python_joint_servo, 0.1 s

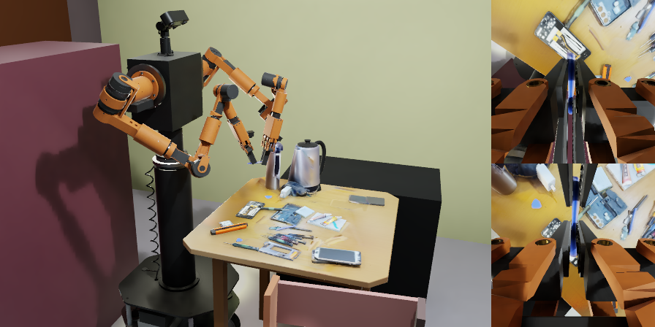R joints 144 -108 -125 -101 24 126 18, 348 45 241, 32 27 -91, 64 -77 0, 5. L joints -142 -90 154 -98 -65 107 -124, 387 75 231, -20 -16 -97, 64 -77 0, 7. Camera 938 -1679 890, -32 88 -34, 94 34 0
right.servo_j([2.518, -1.889, -2.186, -1.755, 0.416, 2.199, 0.318])
right.gripper.move(0.005)
left.servo_j([-2.481, -1.562, 2.689, -1.705, -1.139, 1.872, -2.164])
left.gripper.move(0.007)

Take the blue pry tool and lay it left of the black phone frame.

right.servo_j([2.516, -1.880, -2.185, -1.755, 0.419, 2.198, 0.316])
right.gripper.move(0.000)
left.servo_j([-2.482, -1.562, 2.689, -1.702, -1.142, 1.871, -2.160])
left.gripper.move(0.000)
